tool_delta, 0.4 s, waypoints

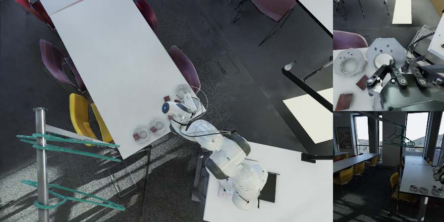R 200 1346 359, 61 77 16, 37 -10 -92, 38. Camera 1442, 0 97 26, 100 0 0

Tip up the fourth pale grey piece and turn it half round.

R524496484492567504462
